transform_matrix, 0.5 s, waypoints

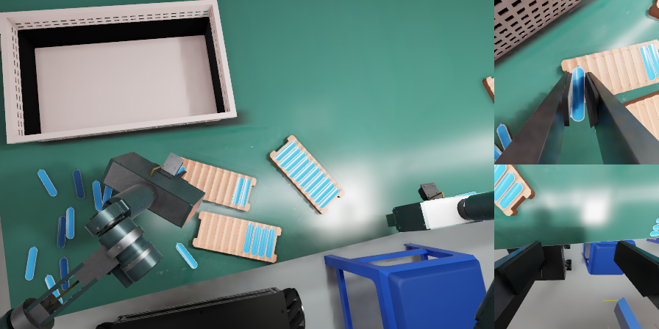R 421 -426 116, -2 -2 -100, -1 -100 2, 80. L 573 15 59, 31 -31 -90, -62 -79 6, 13. Camera 444 3 797, 17 -17 -97, -15 -98 15
right matrix: 1.000 -0.007 -0.023 0.421 -0.007 -1.000 -0.020 -0.426 -0.023 0.020 -1.000 0.116; gripper: 0.080
left matrix: 0.723 -0.616 0.313 0.573 -0.533 -0.786 -0.313 0.015 0.439 0.060 -0.897 0.059; gripper: 0.013

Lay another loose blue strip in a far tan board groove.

left matrix: 0.850 -0.395 0.349 0.549 -0.318 -0.913 -0.257 -0.081 0.420 0.108 -0.901 0.046; gripper: 0.009
